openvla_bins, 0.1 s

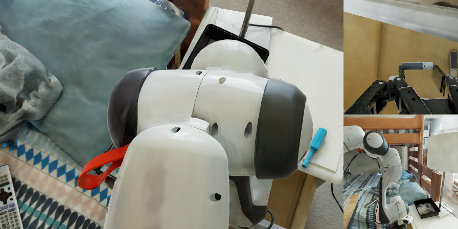R 211 197 1095, 49 43 76, -85 3 53, 44. Camera 1123, 0 -41 -91

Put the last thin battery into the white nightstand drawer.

128 129 131 128 128 128 10
